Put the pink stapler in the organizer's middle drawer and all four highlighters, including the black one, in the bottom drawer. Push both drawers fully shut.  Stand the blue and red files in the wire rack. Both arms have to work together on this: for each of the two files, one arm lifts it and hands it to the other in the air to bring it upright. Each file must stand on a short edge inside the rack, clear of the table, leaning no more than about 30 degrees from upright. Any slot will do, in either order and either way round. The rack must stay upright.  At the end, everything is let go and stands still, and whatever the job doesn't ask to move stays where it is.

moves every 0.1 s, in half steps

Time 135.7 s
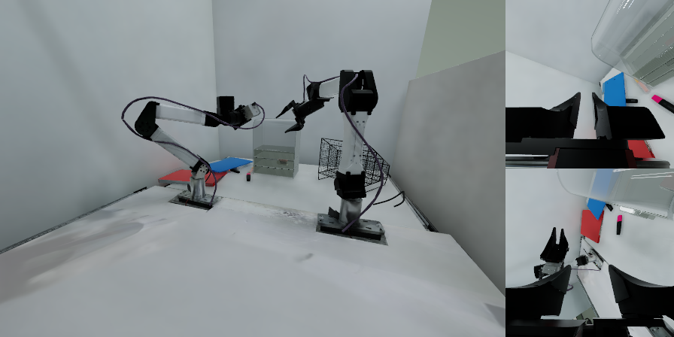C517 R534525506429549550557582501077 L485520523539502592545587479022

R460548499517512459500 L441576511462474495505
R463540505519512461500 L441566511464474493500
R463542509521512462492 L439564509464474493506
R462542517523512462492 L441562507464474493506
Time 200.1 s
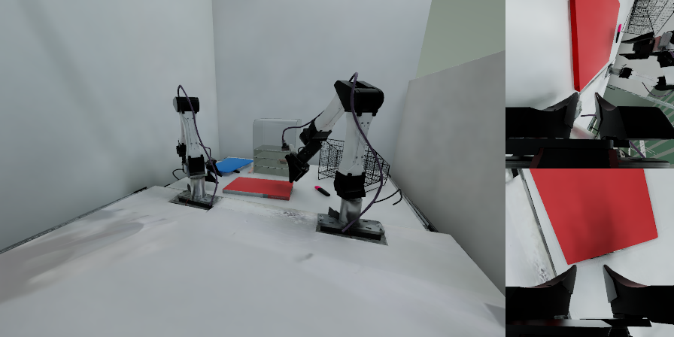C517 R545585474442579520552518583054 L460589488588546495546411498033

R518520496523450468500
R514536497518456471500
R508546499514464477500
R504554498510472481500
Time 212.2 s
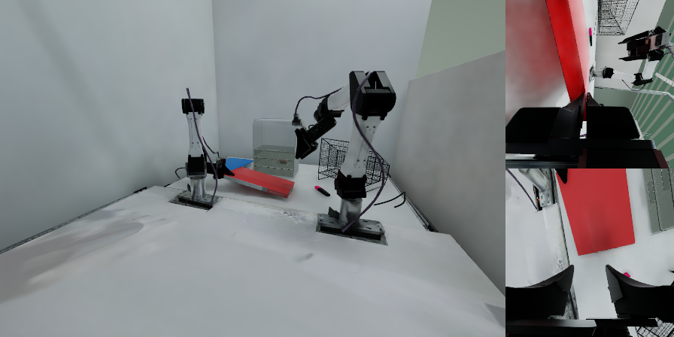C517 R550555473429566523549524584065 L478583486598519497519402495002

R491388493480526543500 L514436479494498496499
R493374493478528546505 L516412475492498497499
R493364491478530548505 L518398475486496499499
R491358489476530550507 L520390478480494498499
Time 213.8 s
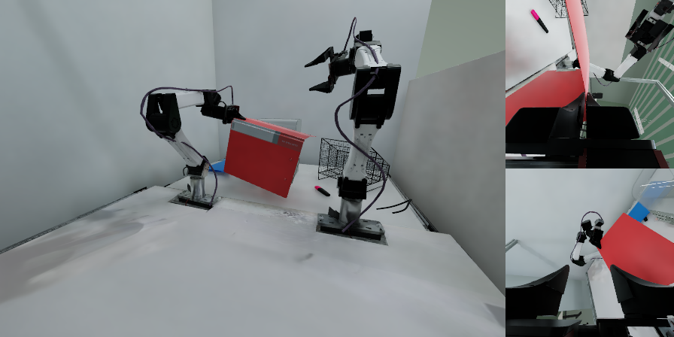C517 R555475468419509559535587534084 L493517475596520483519402488002

R527330490480524551500 L552338546508488477499
R531330491480526549505 L555338559512480475499
R532332497478526550500 L559338569514474471499
R528384506483520539500 L545378564512476477499
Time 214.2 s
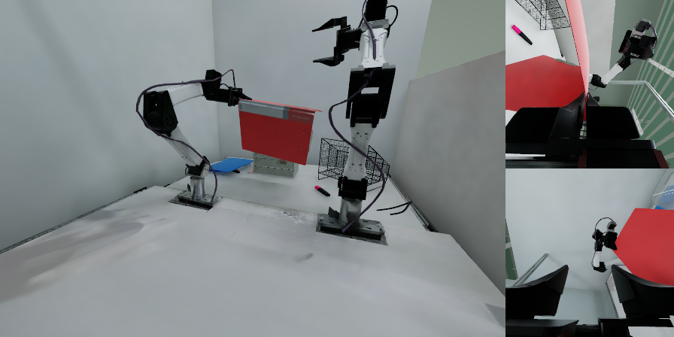C517 R557449462426497567519595525089 L500497478598513487511401488002

R524436520486514527500 L539390563514474475499
R523482532487510517500 L535398561514472475499
R523492536491510509500 L539388563518468473499
R523494532498510506500 L530398549522474476499
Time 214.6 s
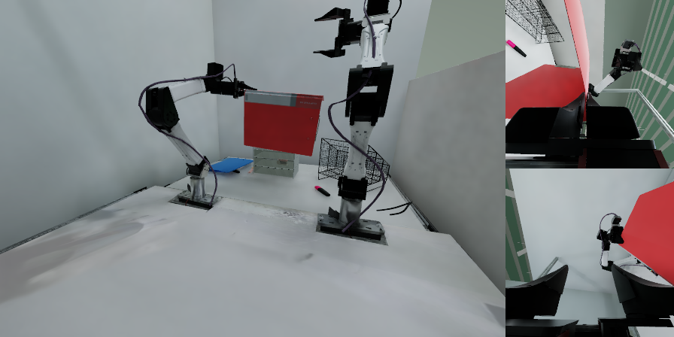C517 R558442462427494569509598519089 L506485485600507498506401490002

R520496528500510504500 L528394552524472474499
R518498524500510502500 L529394559522468472499
R514500521502506502500 L533386563523466470499
R511500515 L528398554522470472499
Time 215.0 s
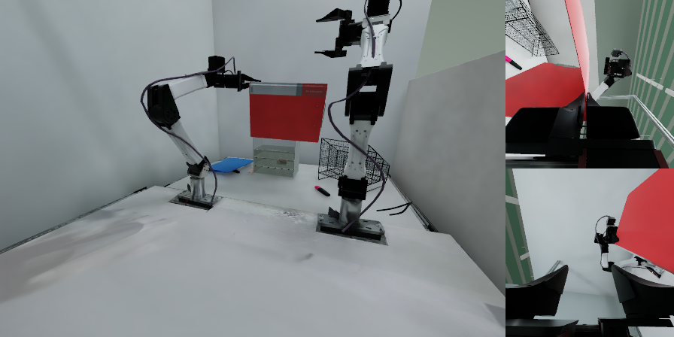C517 R560441465430493571508598517089 L510477490600501508502401489002

R504498504 L522400550522472472499
R502500504 L516404545522474474499
L515404541522476474499
L513406539524478474499
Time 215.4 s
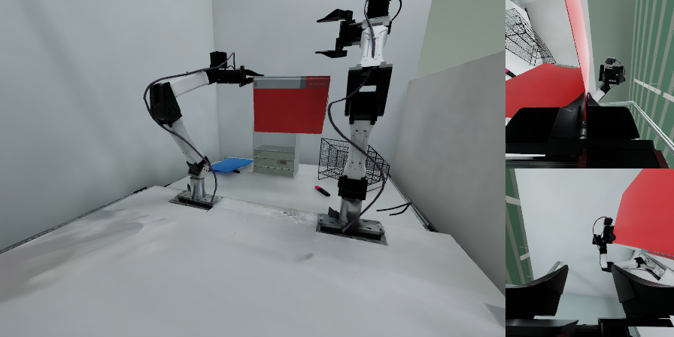C517 R561441466431492572508598518089 L513472494599498515500401488002

L509412535524480474499
L507416531522482476499
L506418527522484476499
L504418522522484476499
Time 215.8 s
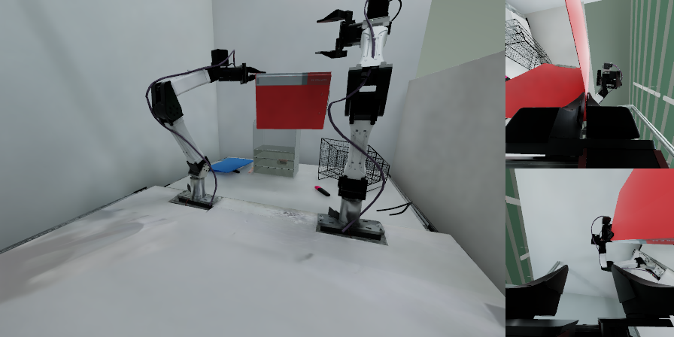C517 R561441466431492572508598518089 L515468497598496520498401487002

L504420522522484476499
L504420522524484476499
L500422520524486476499
L499426518522488478499
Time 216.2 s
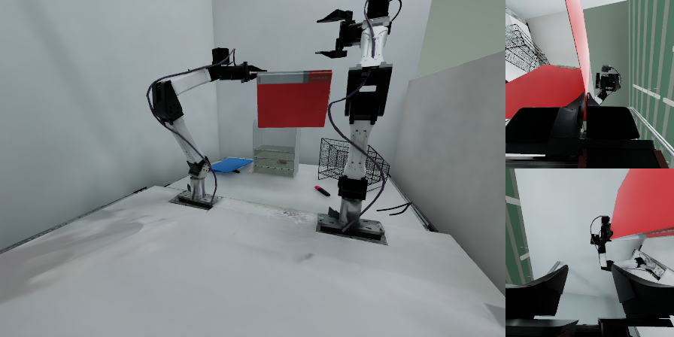C517 R561441466431492572508598518089 L516467498597494523498401486002

L497430516522490478499
L495430512522492478499
L497432512522492478499
L497432512522492478499
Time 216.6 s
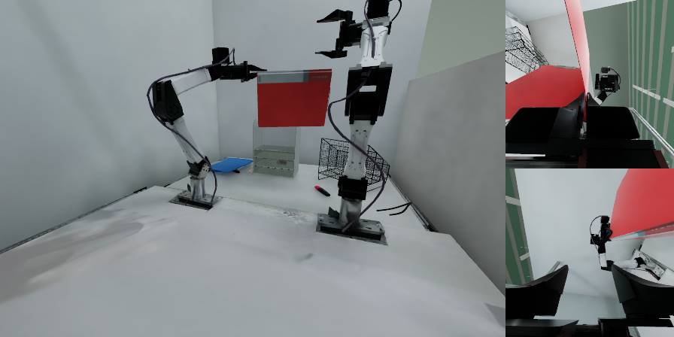C517 R561441466431492572508598518089 L516465499597493525497401485002

L495436510522494480499
L494446503520496482499
L494458500515498485499
L496470498513498489499
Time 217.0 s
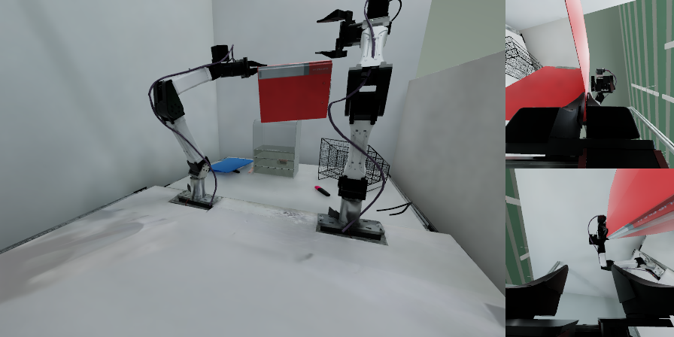C517 R561441466431492572508598518089 L516460500596486526491403479002

L496480500509498493499
L498488500504498496499
L498494500
hold
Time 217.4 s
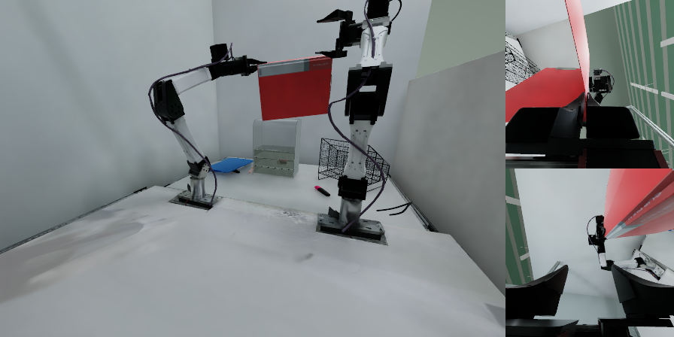C517 R561441466431492572508598518089 L515457500595482526489404476002

hold
L500504500
L500504500
L500504500
L500504500
L500504500
L500504500
L500506500
L500504500
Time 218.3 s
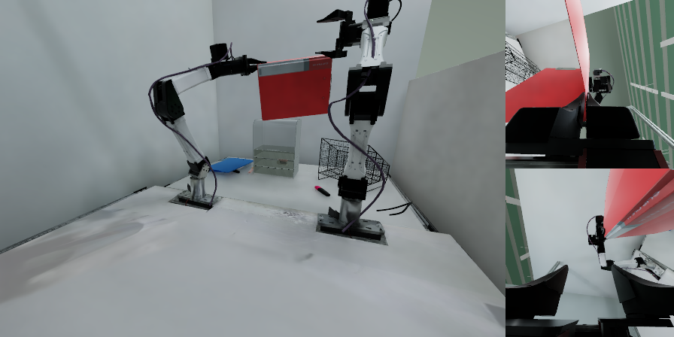C517 R561441466431492572508598518089 L515457500595483526489404476002

hold
hold
hold
hold
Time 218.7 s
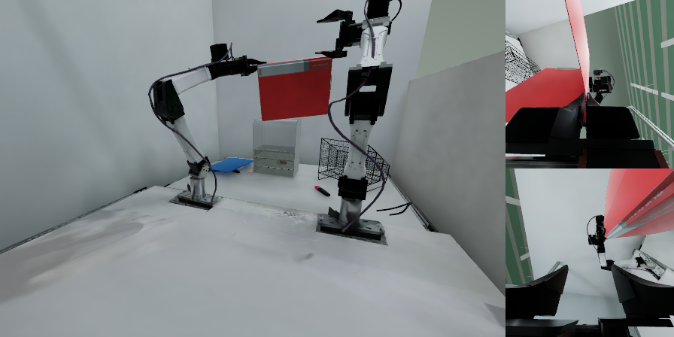C517 R561441466431493572508598518089 L515458500595483527489403477002

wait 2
R505514514500500498500
R512526529
R520544552498502496500
R525552566
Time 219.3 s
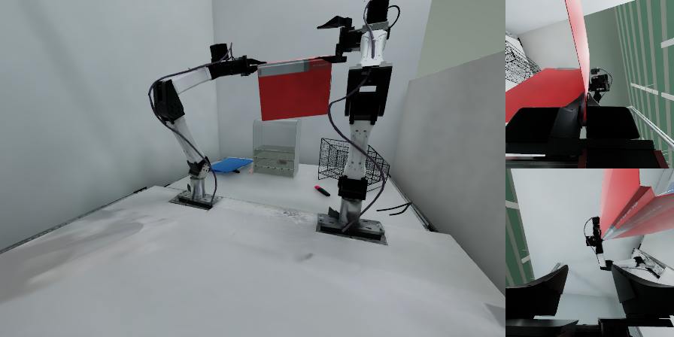C517 R562446470430495572507599514089 L515458500595483527489403477002

R526552572505500492500
R519546586509502493500
R510534593511502491500
R501522584513504491500
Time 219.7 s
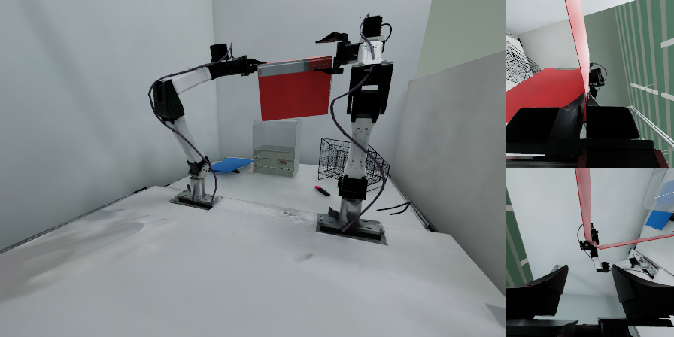C517 R565455481429497570507599511089 L515458500595483527489403477002

R492506574513506493500
R487492561513508493500
R482482553515506493500
R487476539515506493500
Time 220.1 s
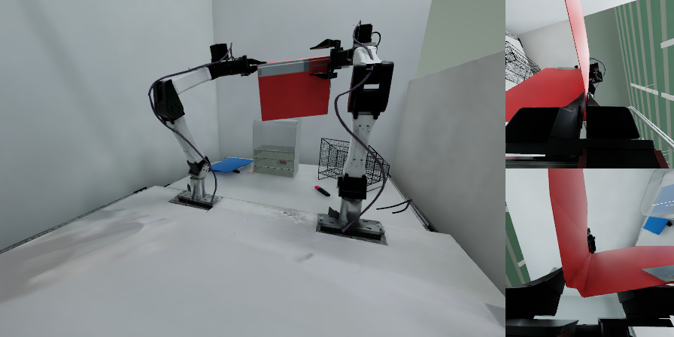C517 R563457490429498570508599511089 L515458500595483527489403477002

R491478533512506495500
R492480527510506495500
R490480525510504497500
R490482523508504497500
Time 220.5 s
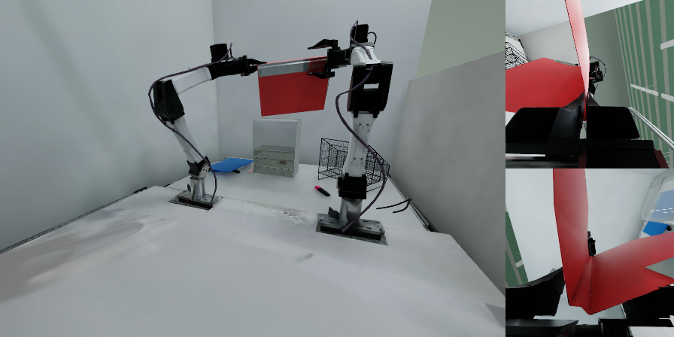C517 R561456494430498571509599513089 L515458501595483528489403477002

R490484523508504497500
R490484521508502497500
R486484519508502497500 L500500496
R489486513508500497500 L500500496
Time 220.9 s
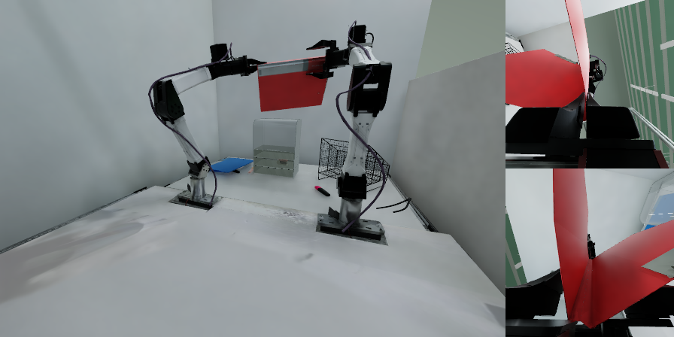C517 R561456497431498572510599513089 L515458501594483528490403477002

R491486507508500497500 L500500496
R492486503508500497460 L502500494
R492486501508500497460 L502500494
R490484501508498497460 L502502494
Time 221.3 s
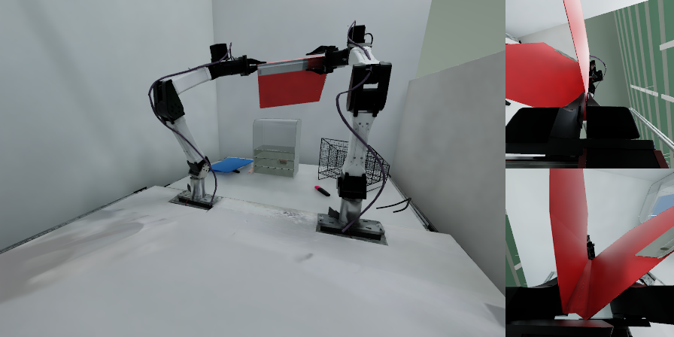C517 R560456498431498573510599513050 L515457501594482529489403477002

R492484501508498499460 L502502494
R492484499508498499460 L502504494
R492488497506498499465 L502506494
R494494498502498500479 L500498494
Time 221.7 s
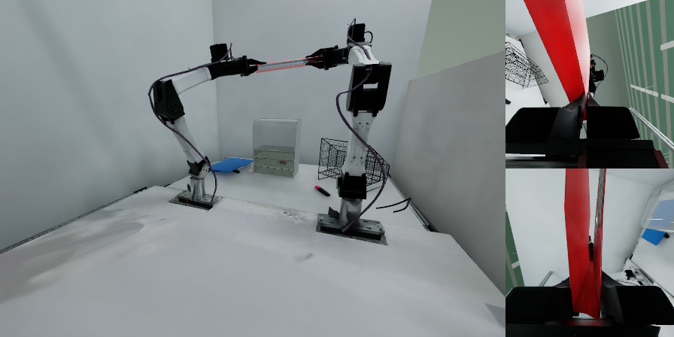C517 R560454498432496573512598516021 L515458501594483528490403478002

R494498500500498500480 L502498496
R494500500500498502481
R496500500500498502481
R496502500
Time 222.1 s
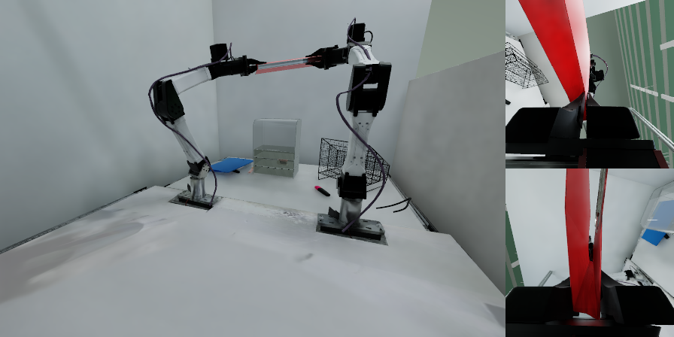C517 R560454498432496573512598517020 L515458501594483528489403477002

R496502500
R496502500
R496502500
R496502500
R496504500
R496502500
R496504500
R496504500498498502526
R496504500498498502526
R496504500498498502524
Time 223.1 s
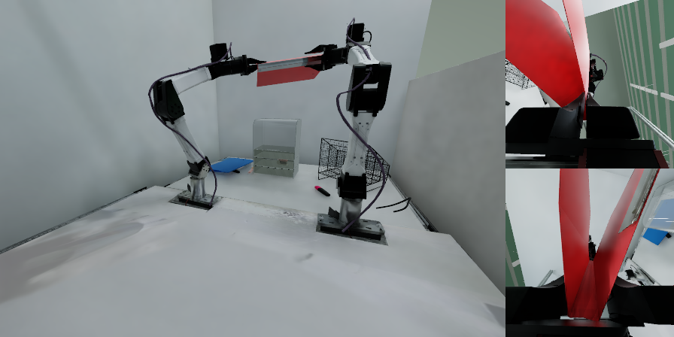C517 R559454498431496572511598517044 L515457501594482528488404476002

R504504502 L502506500
R508504503 L502508500
R508502505 L502510498
R508502505 L502510498
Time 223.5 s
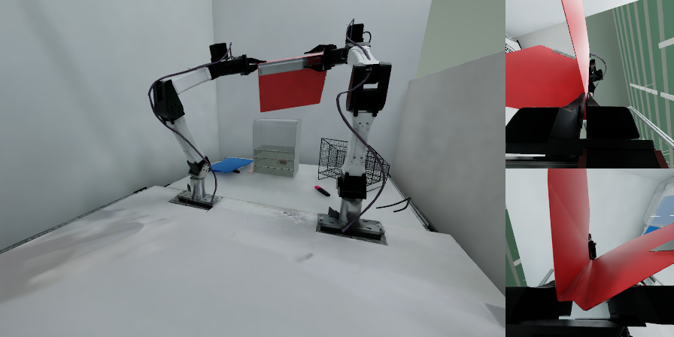C517 R558454498430496571510598516045 L515457500594482527488404476002

R510500505 L502508502
R511500507 L502508504
R515496511500500498515 L502506504
R517494515500498498515 L502506504
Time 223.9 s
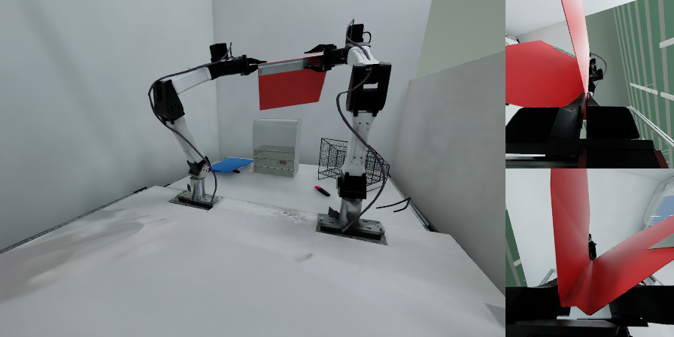C517 R559454498429496571510598516054 L515457500595482527489404476002

R519494518500498496511 L502506504
R519494516500498498511 L500502502
R521492512500498496511
R523492512502500496508
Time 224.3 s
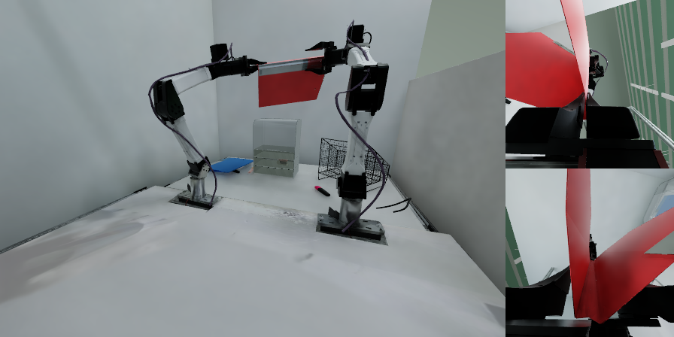C517 R560453500427496568510598516069 L515458500595483527490403477002

R519492510
R517496507
R514494503502504498460
R512494503502504498460
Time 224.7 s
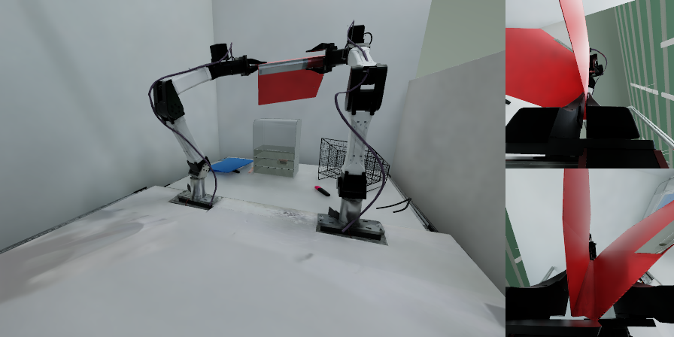C517 R561453501426497567510598516061 L515458500595483527489403476002

R512492501502504498460
R508488499504504498466 L500506504
R508490499502504498471 L500502504
R508496501498504500480 L500500504
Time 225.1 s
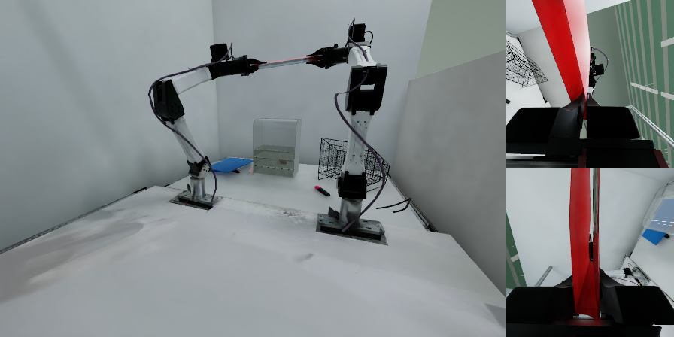C517 R561452501427496568513597519020 L516458500595483526489403477002

R506500502496502502481 L498500506
R506502502496502504481 L498500506
R506502502 L500500506
R506502502 L500500506
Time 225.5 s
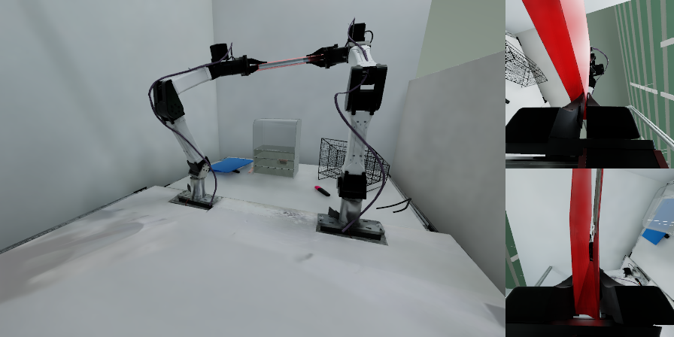C517 R561452501427496568513597519020 L516458500595483526489403477002

R506502502 L500500506
R506502502 L500500506
R506502502 L500500506
R506502502 L498500504
R506502502 L500500504
R506502502 L500500504
R504502502 L498494502502498500514
R504502502 L498488502502498500513
R504502504 L498488502502498500512
R504500502496502504490 L498490502
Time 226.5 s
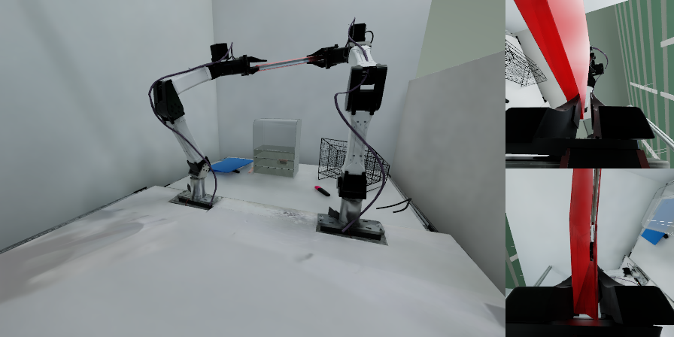C517 R562453501426497568513597519020 L516457499595483525489403477014

R504500502496502504490 L486492503
L476492502
L452496502
R502498504 L432498502
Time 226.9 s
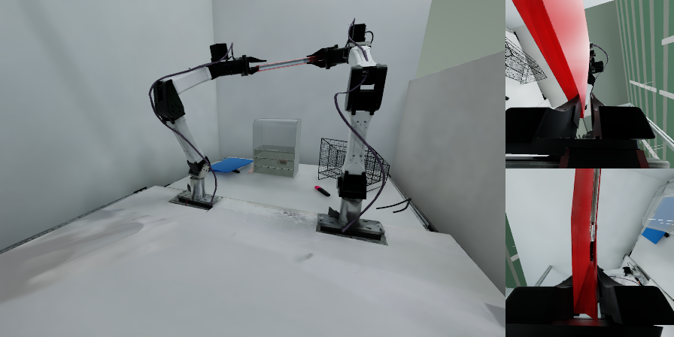C517 R562453501426497567512598518018 L514458499596484523489403478014

R504498504 L413500503502494498500
R500498502502502500484 L412502495
R484500495506496495488 L431510488496506498500
R483502493509494493490 L448520498492508501500
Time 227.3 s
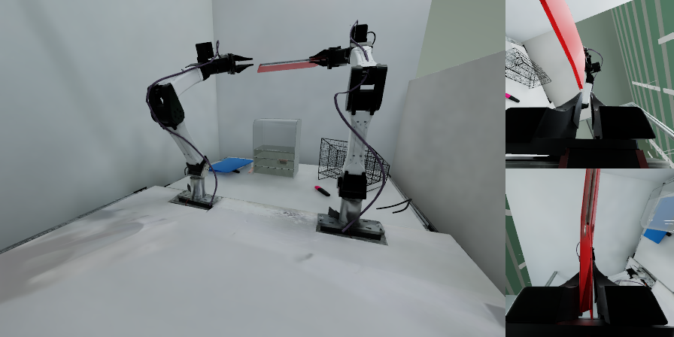C517 R565453503430497571508599512011 L499456499594480528489405470015

R483498491511494491490 L461522505488508501500
R485498491509494491490 L478516504488508501500
R489498491509496493490 L482512501488508499500
R495496492506496495490 L482510501488506499500
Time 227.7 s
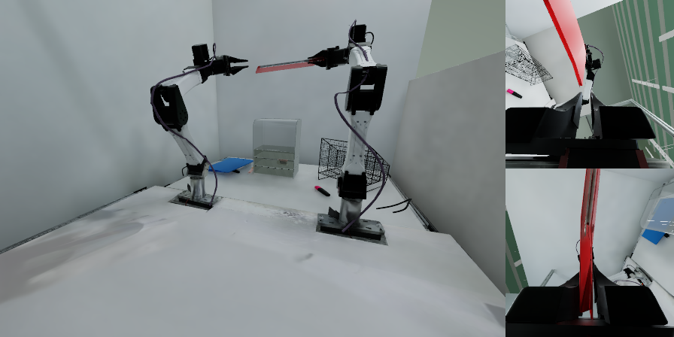C517 R563453503429497570511598515011 L495458498595481525489405471015

R497494492 L479510506488502499500
R497494492 L479510510488500499500
R499494494 L481510510486502499500
R499494494 L481512512486500499500
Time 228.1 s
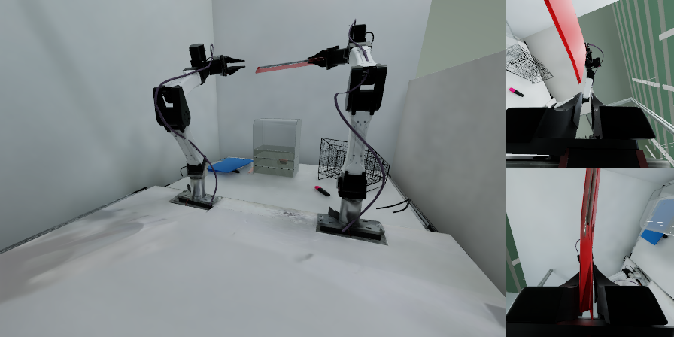C517 R563453502428497570512598517011 L491458497595481525489405470015

R498494496 L481512512486500499500
R500496498 L487510513486500499500
L493508513486500497500
L497506514486500497500
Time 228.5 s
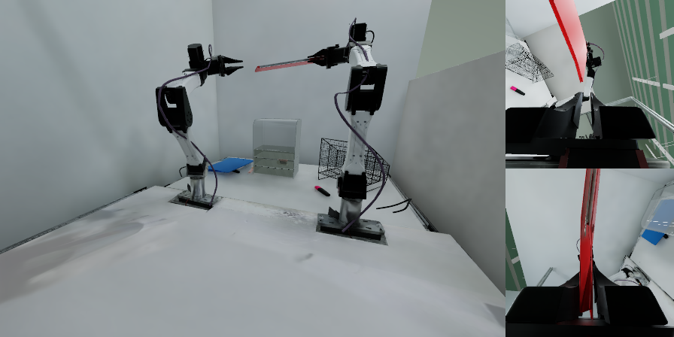C517 R563452501428497569512598518011 L490458496595481524489405470015

L499508518484500497500
R502502502 L498508520484498497500
L498508522484498499500
L498508522486496499500
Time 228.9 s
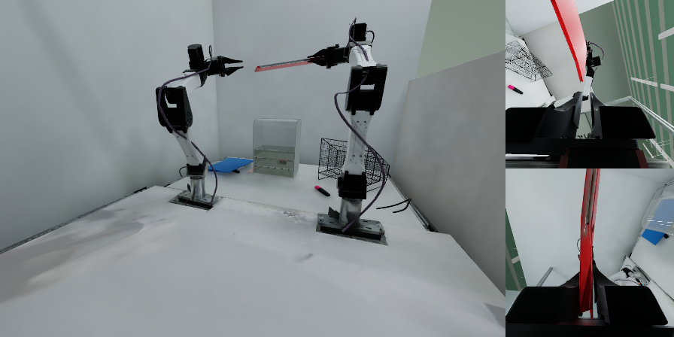C517 R563452501427497569512598518011 L489458496595481523488405472015

L499506518490496499500
L499504510492498499500
L499502508494498500500
L499502508
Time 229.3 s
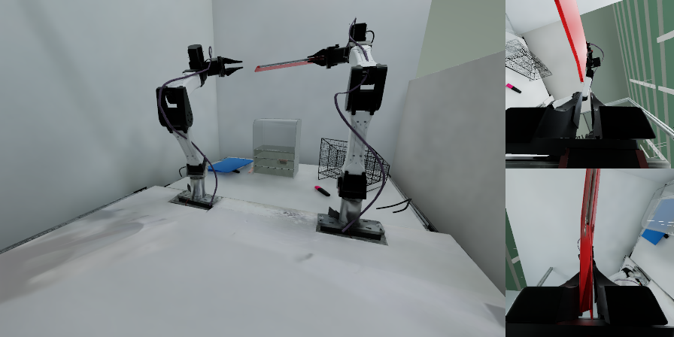C517 R563452501427497569512598518011 L489459497595482524488404475015

L500500504
hold
hold
hold
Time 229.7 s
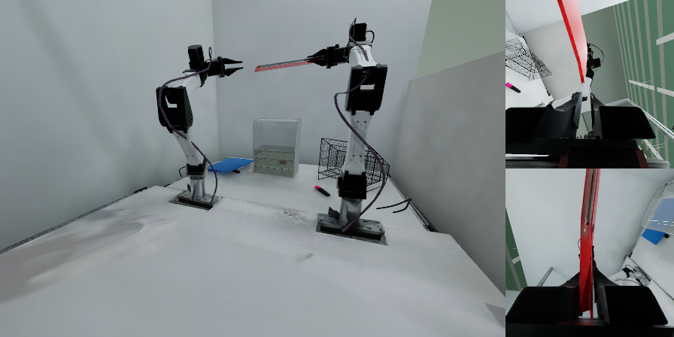C517 R563452501427497569512598518011 L489459497595482525488404476015

hold
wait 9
R506502499502504494490 L494518503500498502500
R512502497507508489490 L487538511498496502500
R519504494514510481490 L478566518496492506505
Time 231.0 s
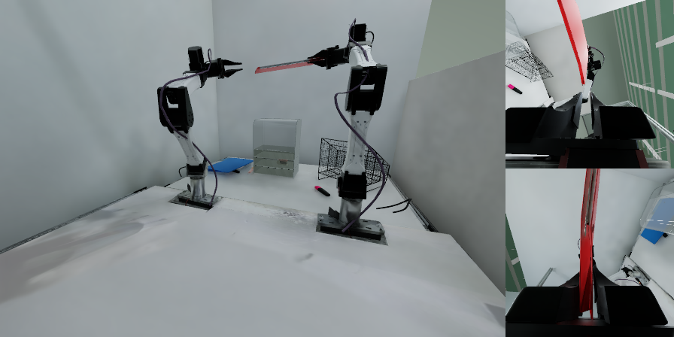C517 R563454502428498569513598516011 L488462501594483529489403477015

R525498488520514474490 L476586520491494507505
R530492482527516470490 L475588508493496507500
R520488482522512474490 L485560493501500506500
R518490479522510474490 L485560491501502508500
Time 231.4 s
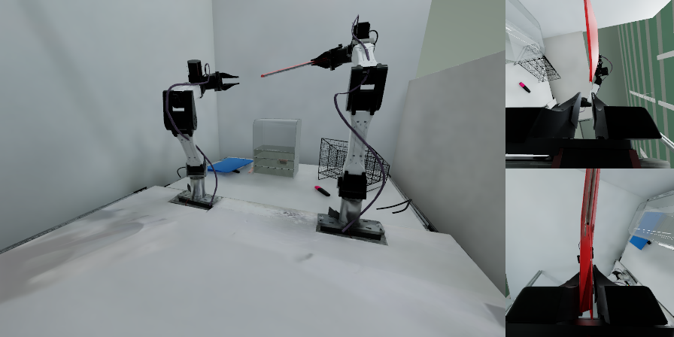C517 R567455502432501574524595521011 L484474506592487536493402483019

R516488475524510472490 L482564495499500508500
R520488474527512468490 L476584504497498510500
R516488477524510474490 L484568501497500508500
R514482471526510472490 L486568501499502510506
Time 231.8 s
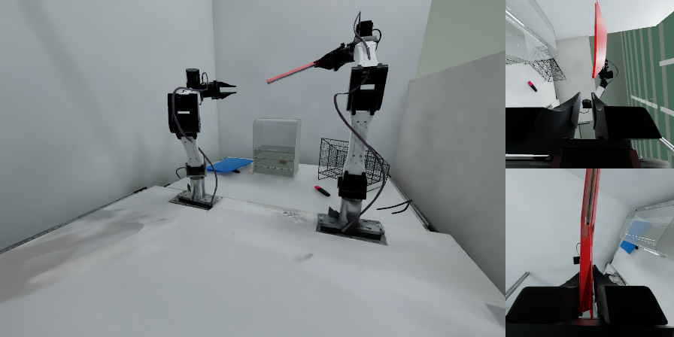C517 R570457502436503577534591524011 L480483508591490540495401487019

R513478465529508468490 L484570501499502510506
R517480463531510466490 L478588504497498512505
R513480469524508472490 L484570501497500508500
R513480469527510470490 L486570499497502508500
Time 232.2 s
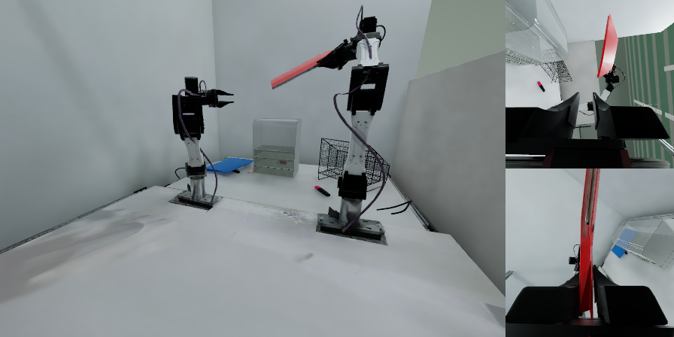C517 R573456500440503580545584530011 L477493511589494544499401489025

R512484471525510470490 L484576501497502510500
R518486471527512466490 L477590506495498510500
R514484473524510472490 L484572501495500508500
R514486473524508472490 L486576501493502507506
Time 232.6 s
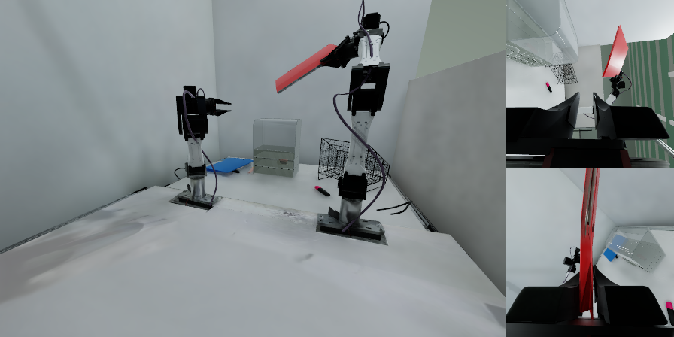C517 R576456497445503583556576534011 L473503514587498549503400492025

R516492475523508470490 L486578501493502507506
R522494478525510468490 L479594506491500509505
R517494483520510474490 L486576503492500505500
R517496483520510472490 L486576501492502505500
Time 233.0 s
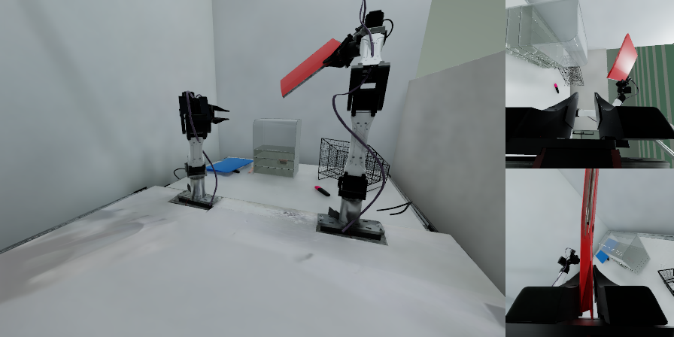C517 R579457495449503586566566536011 L470514516585504553508400494031

R518492481525510468490 L484582503492502505500
R524492480527510464490 L477596508490498505500
R520490482522508472490 L486578503492502503500
R518484481527508468490 L488578501492502503507
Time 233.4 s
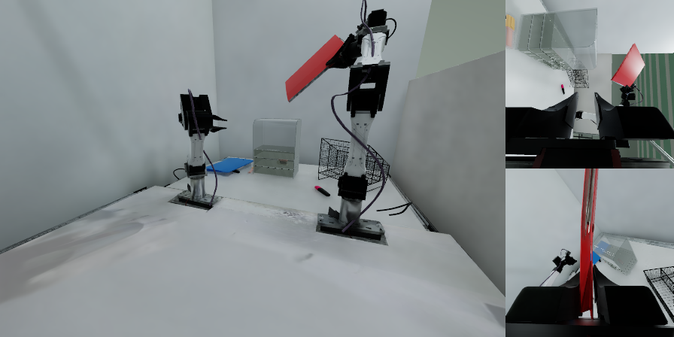C517 R582458493454503589574557536011 L466526520583509556510401501032

R517486483527508466490 L486576501494500505507
R524490482527510462490 L479588506494498505505
R517486483525508468490 L486572503494498503500
R519486484525508466490 L488574503494498503500
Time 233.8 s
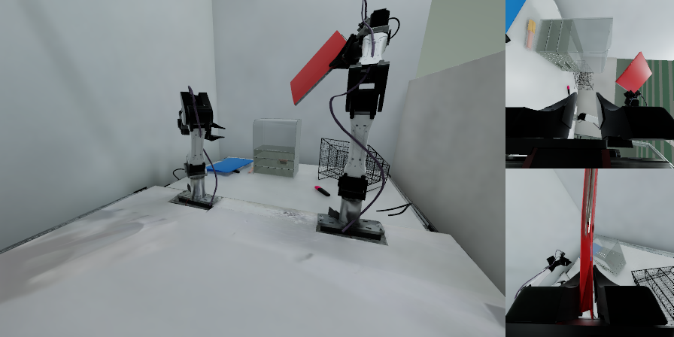C517 R585460491458503591581546536011 L462537522580514558513401506038

R520490482525506464490 L486574503496498506500
R526494480528508458490 L479584508496496506500
R519490484523506466490 L486568505
R516490481523504464490 L488568505496498504506
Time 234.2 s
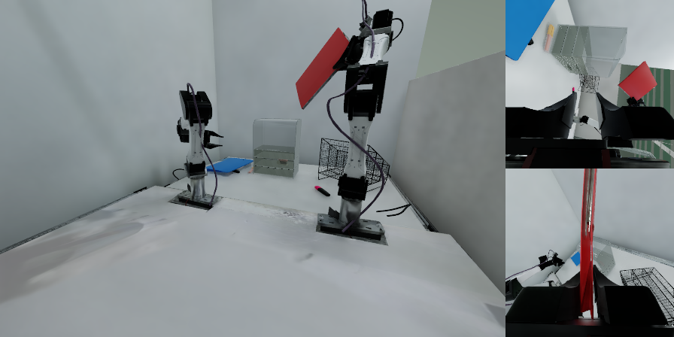C517 R588462489462503593587536534011 L459548525577519560515402512038

R516490481523504462490 L485564507501498506506
R522500478524506458490 L479578514499496508505
R516494481521504464490 L485564507
R516496481519502461490 L485560507501498506500
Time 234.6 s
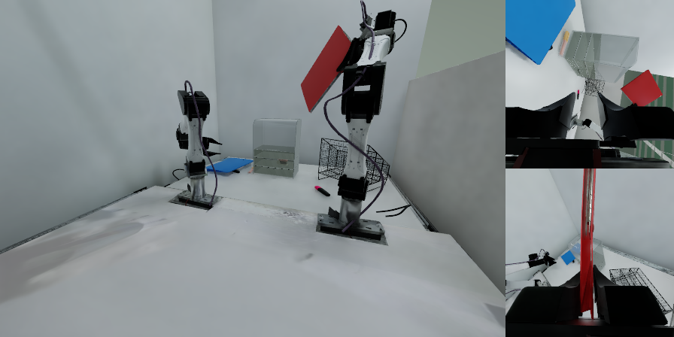C517 R591464487467503594592523532011 L456558527575525562517403518044

R516496479519502459490 L483560511505498508500
R520508478518502455490 L477578514501496506500
R514504481515500463490 L485560509
R510504479515498461490 L485558509503498506507
